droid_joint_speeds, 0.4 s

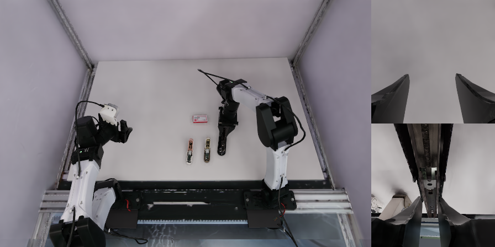R joints 21 117 86 -64 -8 29, 290 -148 50, -14 9 -99, -14 -99 -7, 16. L joints 11 44 29 -16 31 18, 268 281 161, 82 -37 -43, -41 -91 0, 59. Camera -167 -6 957, 49 3 -87, 0 -100 -3

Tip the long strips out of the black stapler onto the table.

[0.00, 0.02, -0.04, 0.09, -0.01, -0.01, 1.00, 0.00, 0.00, 0.00, 0.00, 0.00, 0.00, 0.30]
